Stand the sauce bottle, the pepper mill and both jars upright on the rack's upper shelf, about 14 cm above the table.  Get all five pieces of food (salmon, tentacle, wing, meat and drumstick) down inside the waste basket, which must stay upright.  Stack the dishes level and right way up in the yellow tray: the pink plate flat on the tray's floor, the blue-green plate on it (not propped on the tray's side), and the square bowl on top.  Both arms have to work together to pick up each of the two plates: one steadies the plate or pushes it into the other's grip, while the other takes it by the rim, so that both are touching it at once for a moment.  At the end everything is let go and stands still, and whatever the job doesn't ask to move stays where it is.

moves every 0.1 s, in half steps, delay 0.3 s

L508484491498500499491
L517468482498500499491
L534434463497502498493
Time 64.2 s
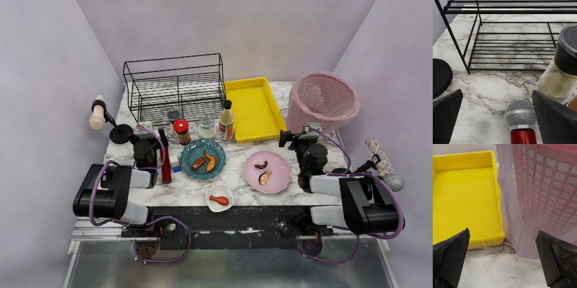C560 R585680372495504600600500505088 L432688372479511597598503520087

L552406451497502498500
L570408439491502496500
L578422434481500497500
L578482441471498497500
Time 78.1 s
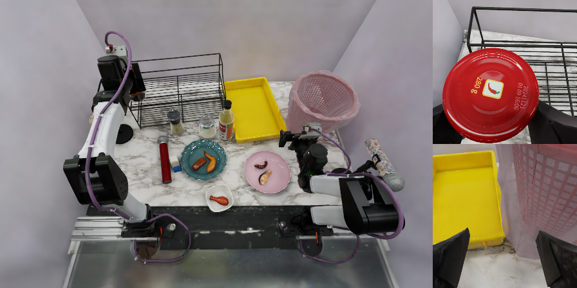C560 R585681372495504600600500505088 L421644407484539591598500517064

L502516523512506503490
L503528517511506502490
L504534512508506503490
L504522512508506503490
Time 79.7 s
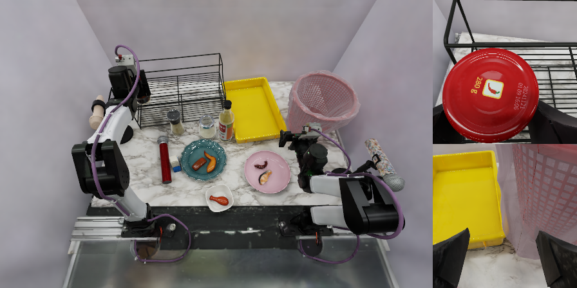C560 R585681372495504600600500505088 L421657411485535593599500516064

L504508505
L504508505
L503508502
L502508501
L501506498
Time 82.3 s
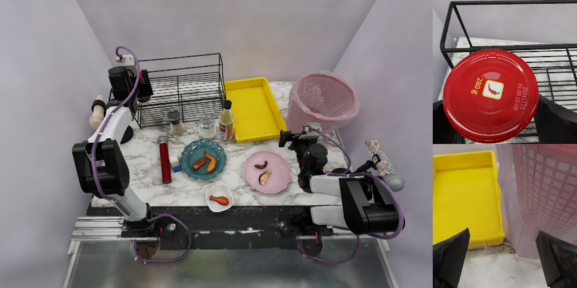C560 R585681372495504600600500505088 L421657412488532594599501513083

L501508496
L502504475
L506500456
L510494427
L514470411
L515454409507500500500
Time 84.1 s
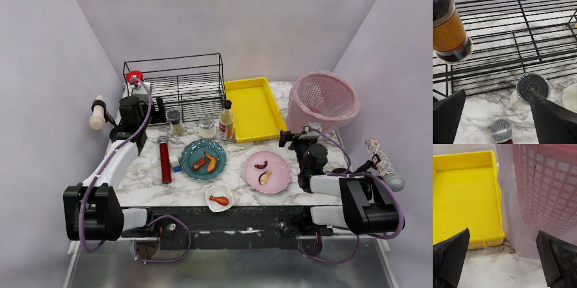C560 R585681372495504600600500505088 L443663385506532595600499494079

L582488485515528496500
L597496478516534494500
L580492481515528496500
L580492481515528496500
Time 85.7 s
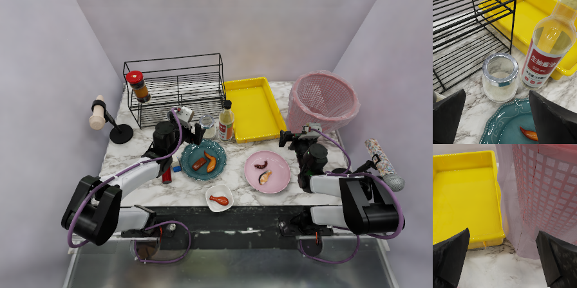C560 R585681372495504600600500505088 L486673372550519584586498449079

L545498487508518498500
L542498487508516498500
L539502488507516497500
L539506488506516499500
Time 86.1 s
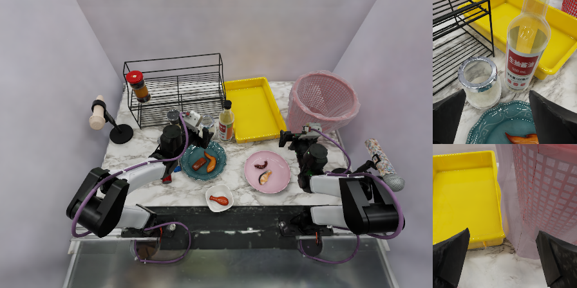C560 R585681372495504600600500505088 L493675370557517580582498442079

L535506487506514499500
L535504487504514501500
L535502487504514501500
L531502490504514501500
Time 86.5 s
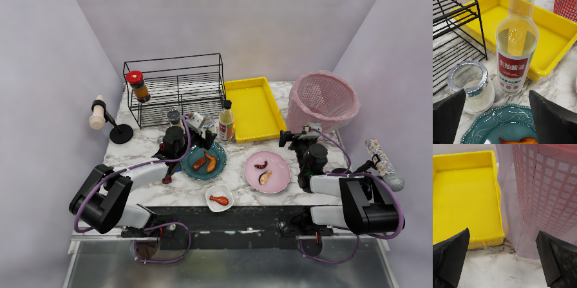C560 R585681372495504600600500505088 L497675369560515578579498439079

L526502491504512501500
L522500493504510501500
L519498493504508501500
L518498495504508501500
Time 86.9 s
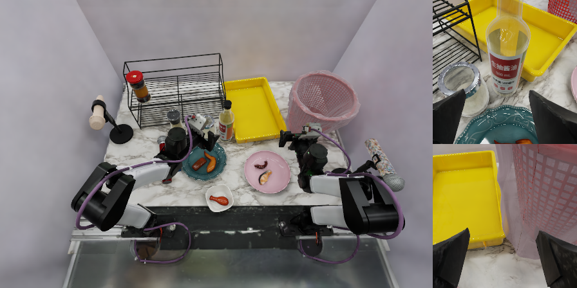C560 R585681372495504600600500505088 L499676368563515577578498437079

L516500494504508501500
L515500496503508502500
L513502494503508502500
L511500495502506501500
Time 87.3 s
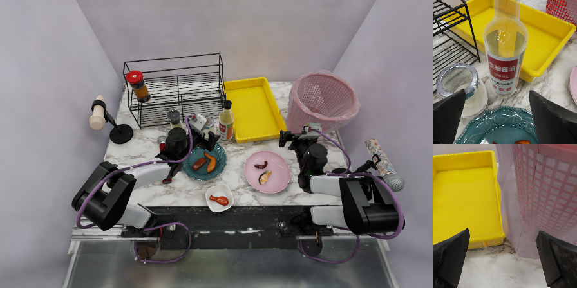C560 R585681372495504600600500505088 L500676368563514576577498437079

L506498499
hold
hold
hold
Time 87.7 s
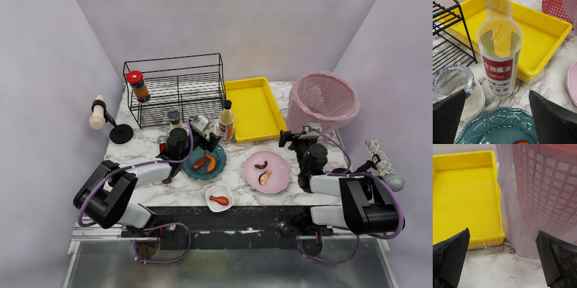C560 R585681372495504600600500505088 L501676367565514574575499434079

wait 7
L509506511
L519514522
L537524542
L549524552
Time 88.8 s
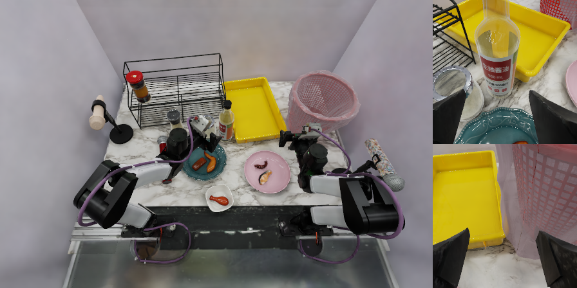C560 R585681372495504600600500505088 L502676367566514574575499434079

L545508545505498496500
L539496543508496496500
L532486538508496496500
L531484543508494496500
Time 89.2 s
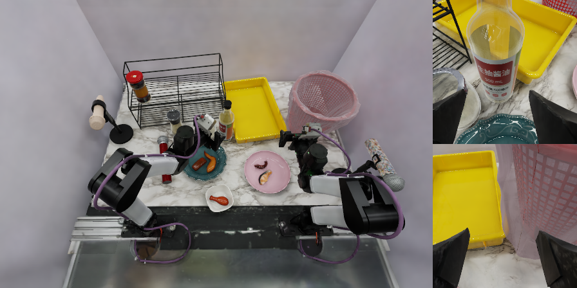C560 R585681372495504600600500505088 L508684373567517572573499432079

L527490535505496496500
L520494528504494498500
L515496524501494498500
L513496521
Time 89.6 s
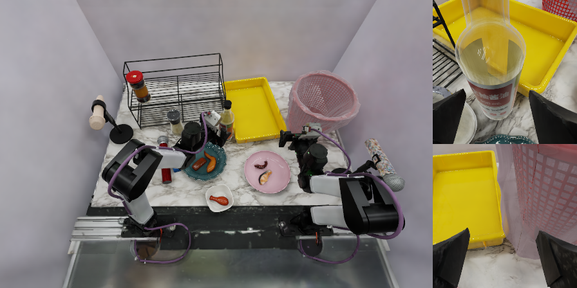C560 R585681372495504600600500505088 L513684378567515572573499432079

L513498521
L512500518
L513502516
L513502513
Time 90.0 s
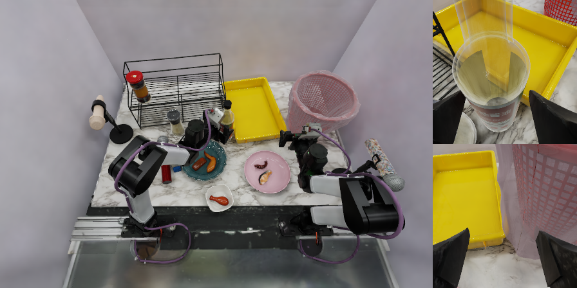C560 R585681372495504600600500505088 L515683381567513573574500432079

L509502508
L506502506
L502504504
L501504503
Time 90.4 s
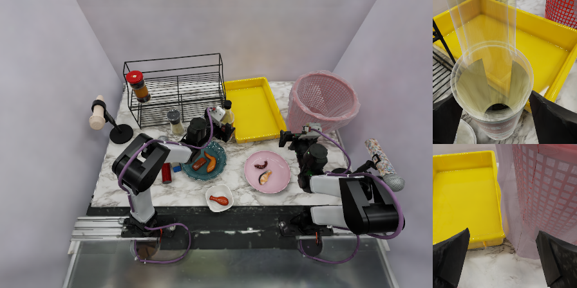C560 R585681372495504600600500505088 L517683383567513573574500432079

L501506503
L501504503
L502504501
L500504500
L500504500
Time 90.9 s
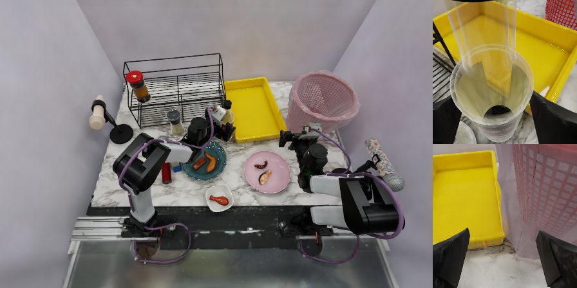C560 R585681372495504600600500505088 L517683384566513574574500433079

hold
hold
hold
hold
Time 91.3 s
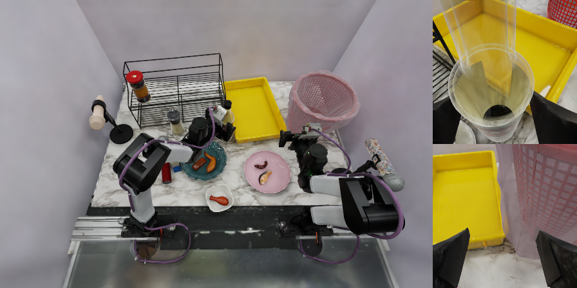C560 R585681372495504600600500505088 L517684384566514574575500434079

L500500500501500498460
L500500500501500498460
L500498500501500498460
L500498500501500498460
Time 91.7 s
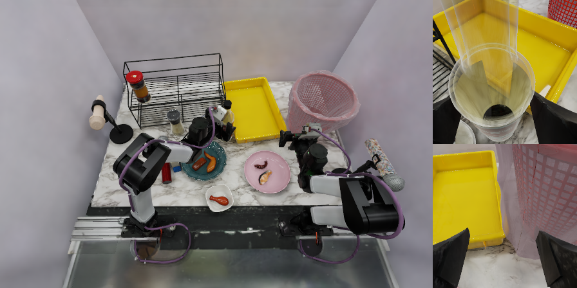C560 R585681372495504600600500505088 L517684384565514574575500434069

L500498500501500498460
L500498500501500498460
L502478501505500496490
L502458504509500494490
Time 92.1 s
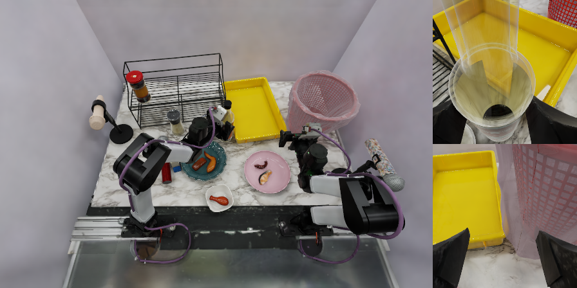C560 R585681372495504600600500505088 L517684384565514574575500434065

L504416505514500490490
L506376509518500488490
L506332509518500488490
L504334508521500487490
L503340507524500485490
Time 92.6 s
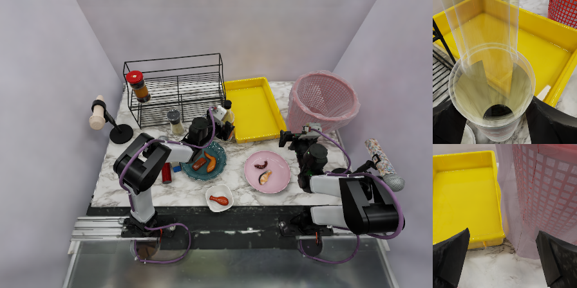C560 R585681372495504600600500505088 L517684384565515574575499434065

L502322504524500485490
L500314500518500491490
L498332499516500491490
L498342496521500487490
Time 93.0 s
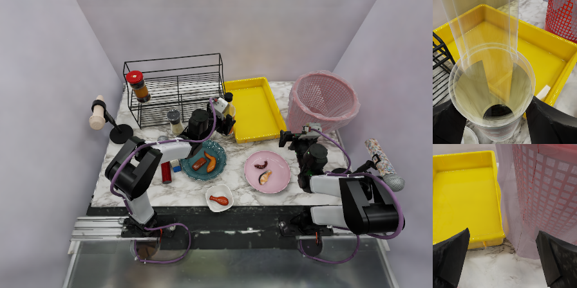C560 R585681372495504600600500505088 L518673385565514574575499434065

L496330492521500487490
L494324491514500493490
L496338492514500493490
L492346490519502489490
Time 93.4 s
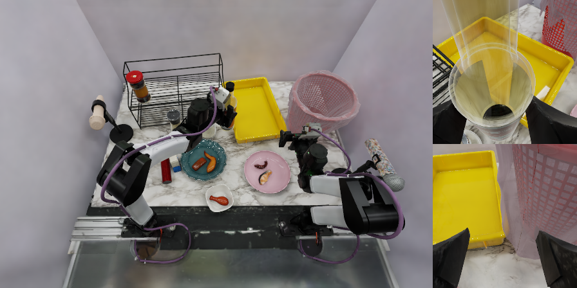C560 R585681372495504600600500505088 L518661385565515574575499434065

L488334482519502489490
L490340483514502493490
L492352487516502491490
L490340486519502489490
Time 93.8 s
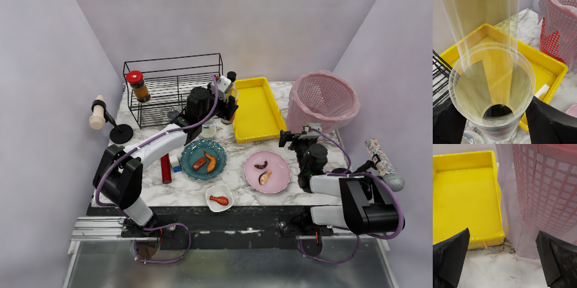C560 R585681372495504600600500505088 L518651386565518574576498434065

L488372482519502489490
L488392482516502491490
L490400483519502489490
L490400483521502487490
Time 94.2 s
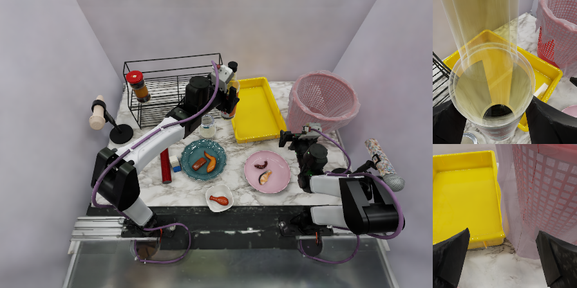C560 R585681372495504600600500505088 L518642386564520574576498435065

L490396486523502487490
L492392487524502485490
L493394488524502485490
L492408490523502487490
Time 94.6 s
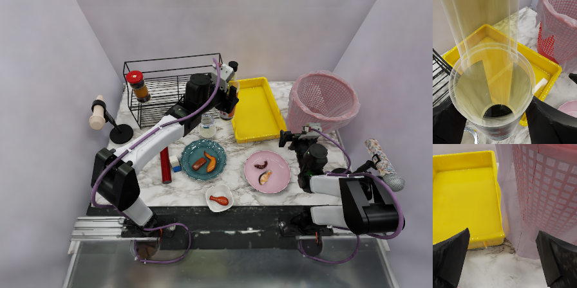C560 R585681372495504600600500505088 L518643386564523573576498435065

L497438493516502491490
L502476501508502496490
L504512508
L506532509495500504490
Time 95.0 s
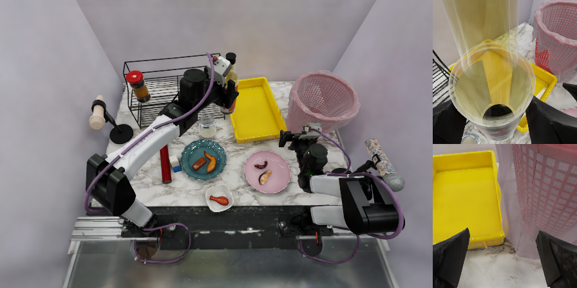C560 R585681372495504600600500505088 L516628383565511575575499434065

L506536509494500506490
L506534509494500506490
L503534509494498506490
L503530507495500504490
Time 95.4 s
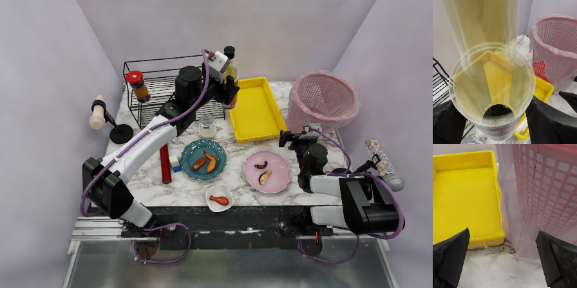C560 R585681372495504600600500505088 L517625383566508575575500434065

L501520503
L497510501
L498506499
L499504497
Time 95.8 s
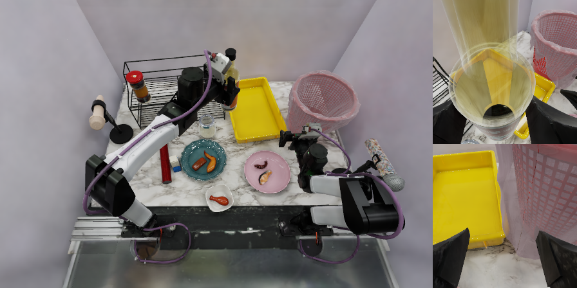C560 R585681372495504600600500505088 L517628384566510574575499434065

hold
hold
L499496497
L501492498
